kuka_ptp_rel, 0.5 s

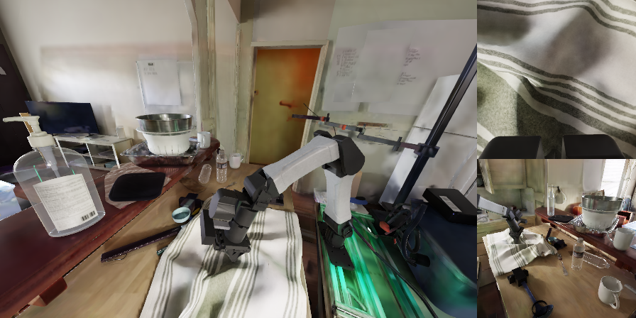R joints 30 108 80 -39 0 0, 348 199 23, 33 19 -92, 49 -87 0, 0. Camera 284 500 473, 20 -91 -37, -97 -23 4

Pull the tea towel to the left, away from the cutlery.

PTP_REL {A1 4.54, A2 3.59, A3 5.16, A4 -1.21, A5 1.60, A6 4.04}
